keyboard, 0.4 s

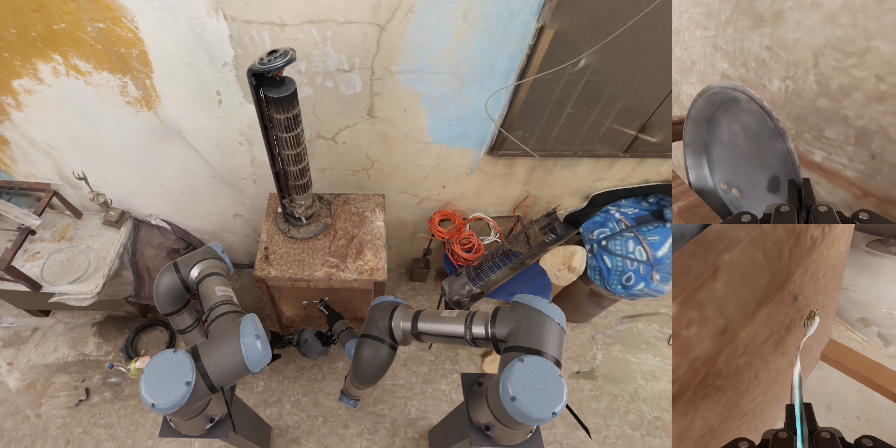R -98 1558 672, -44 40 80, -57 -81 9, 8. L -210 1644 526, 63 77 12, -76 64 -13, 7. Camera 1149, -2 83 56, 100 3 0

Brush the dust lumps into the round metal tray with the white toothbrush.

R> f9 x8 L> x7
